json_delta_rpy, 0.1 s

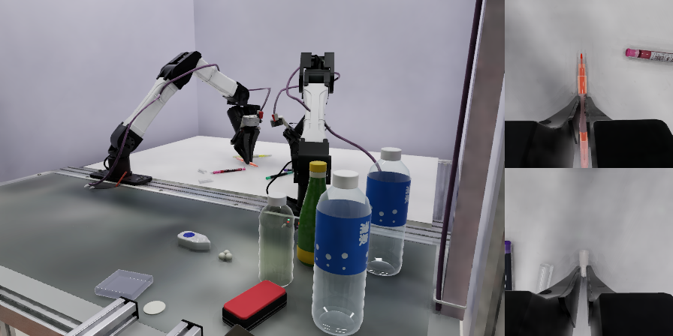R 412 -95 18, -23 53 -82, 92 40 0, 9. L 347 44 19, -36 -60 -71, -87 50 2, 9. Camera -770 -561 325, 85 45 -26, 47 -88 0

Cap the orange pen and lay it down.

{"right": {"position": {"x": 2.1, "y": 2.0, "z": -0.5}, "rotation": {"roll": 0.4, "pitch": -1.6, "yaw": 0.3}, "grip": 0.00}, "left": {"position": {"x": -2.5, "y": 2.5, "z": 10.1}, "rotation": {"roll": 0.8, "pitch": 1.2, "yaw": 2.7}, "grip": 0.00}}
